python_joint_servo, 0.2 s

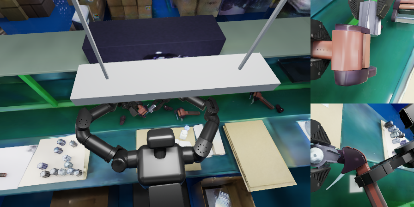R joints -89 -40 91 -83 -62 24 67, 472 6 218, -29 75 -60, 96 19 -21, 45. L joints 48 129 41 -107 2 -13 -29, 511 123 210, 41 -48 -78, -29 74 -61, 31. Camera -192 35 1347, 53 -4 -85, -9 -100 -1
right.servo_j([-1.555, -0.705, 1.593, -1.449, -1.088, 0.425, 1.162])
right.gripper.move(0.045)
left.servo_j([0.834, 2.247, 0.718, -1.868, 0.037, -0.235, -0.506])
left.gripper.move(0.031)

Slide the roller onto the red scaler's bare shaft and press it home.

right.servo_j([-1.551, -0.701, 1.592, -1.451, -1.090, 0.425, 1.152])
right.gripper.move(0.000)
left.gripper.move(0.000)
